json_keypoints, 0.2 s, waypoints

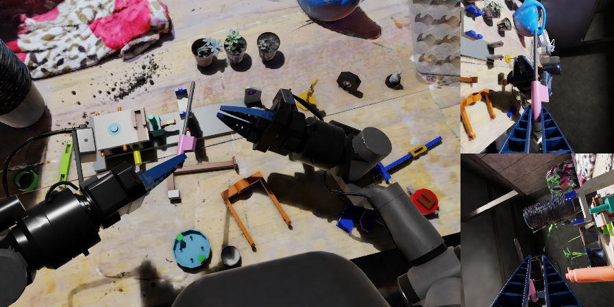R 426 -57 195, 43 86 27, -20 38 -90, 15. L 330 36 267, 43 -86 -27, -1 -31 95, 13. Camera 144 -7 841, 30 -6 -95, -21 -98 0
{"right": {"points": [374.5, -160.7, 163.1, 429.8, -64.2, 211.4, 422.7, -50.6, 179.5]}, "left": {"points": [278.1, 139.4, 300.2, 330.0, 31.4, 282.8, 330.2, 41.4, 251.8]}}

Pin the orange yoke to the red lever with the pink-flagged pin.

{"right": {"points": [374.7, -161.1, 163.6, 429.6, -64.5, 212.6, 422.1, -50.3, 178.7]}, "left": {"points": [267.7, 166.9, 260.2, 321.3, 61.7, 236.6, 321.1, 67.8, 217.6]}}
